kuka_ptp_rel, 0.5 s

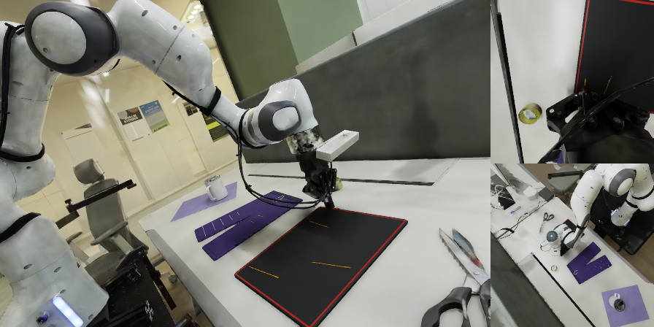R joints -36 48 20 -101 -25 145 -97, 625 -204 32, 2 -2 -100, -100 -8 -1, 0. Camera 167 -677 353, 48 86 -20, 77 -52 -37

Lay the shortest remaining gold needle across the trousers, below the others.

PTP_REL {A1 0.30, A2 -0.21, A3 -0.29, A4 -0.25, A5 0.20, A6 0.25, A7 0.26}
GRIP(0.0)
